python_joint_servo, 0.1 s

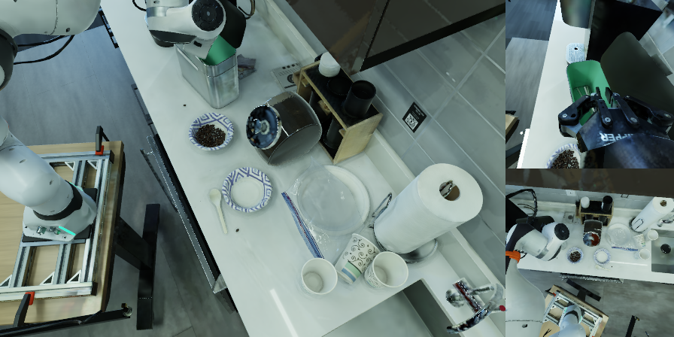R joints 52 5 -17 -117 57 129 67, 448 469 251, -12 71 -70, 94 31 15, 16. Camera 544 -410 988, 3 46 -89, 100 -6 0
arm.servo_j([0.907, 0.085, -0.298, -2.048, 0.994, 2.257, 1.165])
arm.gripper.move(0.016)

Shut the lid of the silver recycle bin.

arm.servo_j([0.952, -0.064, -0.253, -2.157, 0.832, 2.483, 1.217])
arm.gripper.move(0.015)
